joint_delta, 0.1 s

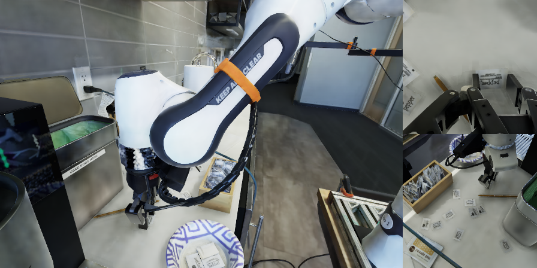R joints 5 28 11 -112 -9 140 11, 600 170 12, 1 0 -100, -19 98 -1, 38. Camera 377 469 400, 28 -87 -40, -94 -33 6

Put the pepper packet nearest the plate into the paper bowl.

R500494501495501494500462
